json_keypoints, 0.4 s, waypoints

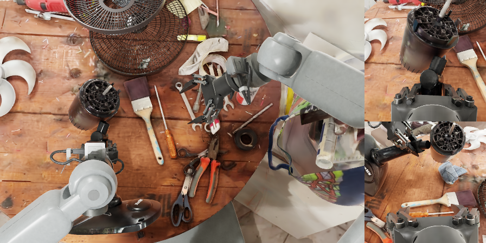R 480 -140 180, 3 69 -72, 100 -3 0, 89. L 459 103 155, 56 1 -83, -22 -96 -16, 41. Camera 162 -40 1202, 27 -8 -96, -28 -96 0
{"right": {"points": [476.6, -223.0, 266.7, 425.2, -138.0, 180.1, 534.1, -141.7, 180.3]}, "left": {"points": [391.8, 101.9, 254.4, 452.3, 73.5, 150.1, 465.6, 132.7, 159.8]}}

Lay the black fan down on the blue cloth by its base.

{"right": {"points": [477.5, -222.0, 266.8, 426.0, -137.1, 180.0, 535.3, -140.8, 180.4]}, "left": {"points": [409.6, 99.1, 242.2, 468.2, 96.5, 137.1, 472.3, 115.7, 140.7]}}
